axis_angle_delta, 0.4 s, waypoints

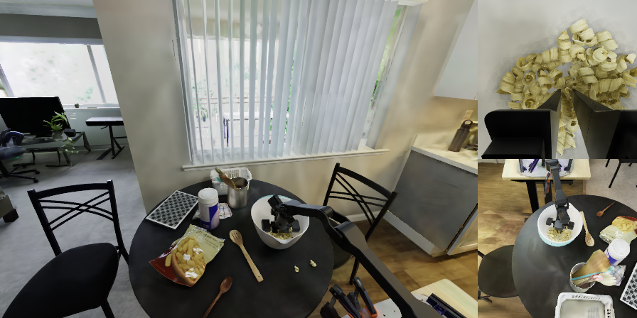R 580 113 39, 36 -6 -93, -24 -97 -3, 13. Camera -83 519 810, 87 -25 -42, -27 -96 1

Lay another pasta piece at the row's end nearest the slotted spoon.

position: -1.0 0.3 4.0; rotation: 0.23 -0.97 -0.05 0.6; gripper: 1.0
